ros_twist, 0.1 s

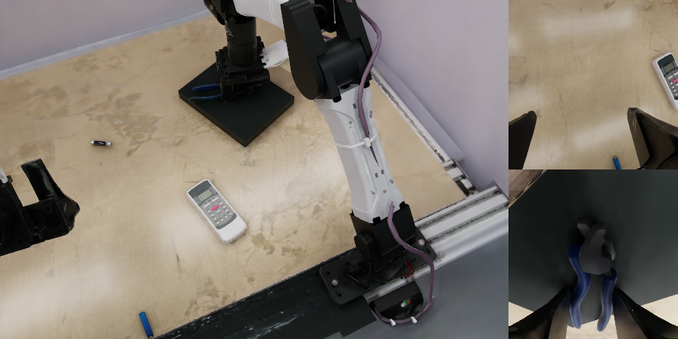R 460 -219 38, 0 1 -100, -97 25 1, 40. L 231 160 183, 70 -30 -65, -22 -95 20, 95. Camera -133 -23 731, 48 -20 -86, -41 -91 -1

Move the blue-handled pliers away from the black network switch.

right_twist: {linear: {x: -0.004, y: -0.001, z: 0.004}, angular: {x: 0.00, y: -0.03, z: -0.02}}
right_gripper: {position: 0.000}
left_twist: {linear: {x: 0.000, y: 0.000, z: 0.000}, angular: {x: 0.00, y: 0.00, z: 0.00}}
left_gripper: {position: 0.095}
